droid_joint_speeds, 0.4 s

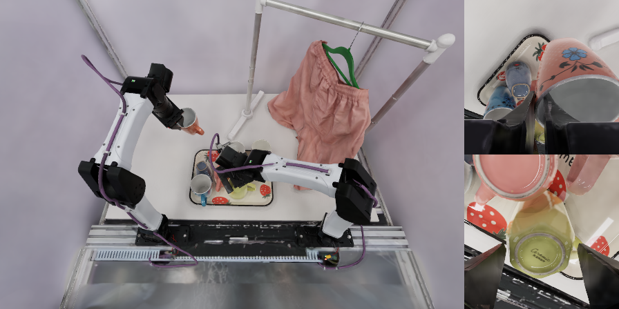R joints 62 99 74 -43 13 28, 189 18 109, 36 23 -90, 53 -85 0, 80. L joints -11 98 107 -78 -7 -55, 352 234 252, 36 5 -93, 67 -71 22, 7. Camera -112 16 856, 49 3 -87, 1 -100 -3

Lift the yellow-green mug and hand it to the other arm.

[0.00, -0.02, -0.02, 0.02, 0.00, 0.00, 0.04, 0.00, 0.00, 0.00, 0.00, 0.00, 0.00, 1.00]
